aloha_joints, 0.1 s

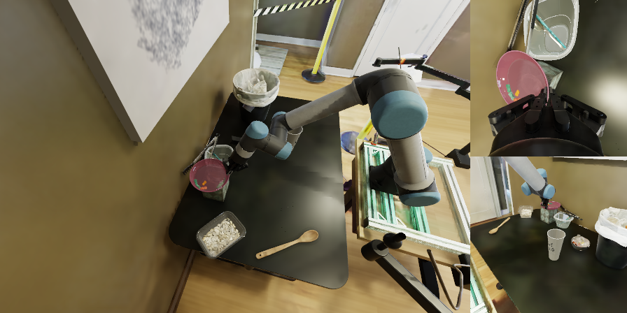R joints -176 -53 94 -154 -82 70, 722 226 159, 37 18 -91, -82 -40 -41, 4. Camera 515 747 985, 20 -59 -79, -95 -32 -1
[-3.065, -0.920, 1.642, -2.685, -1.425, 1.224, 0.05]

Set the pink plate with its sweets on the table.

[-3.065, -0.919, 1.642, -2.685, -1.425, 1.224, 0.01]
